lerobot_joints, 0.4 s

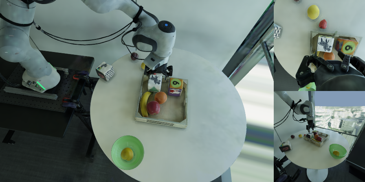R joints 28 35 -25 -100 18 131 80, 663 68 121, 0 0 -100, 99 11 0, 88. Camera 638 -479 874, -8 51 -86, 99 17 1
{"j1.pos": 27.8, "j2.pos": 35.5, "j3.pos": -24.6, "j4.pos": -99.7, "j5.pos": 18.0, "j6.pos": 131.5, "j7.pos": 80.3, "grip.pos": 100}

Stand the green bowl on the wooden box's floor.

{"j1.pos": 23.4, "j2.pos": 30.8, "j3.pos": -25.4, "j4.pos": -103.7, "j5.pos": 12.3, "j6.pos": 128.8, "j7.pos": 63.2, "grip.pos": 40}
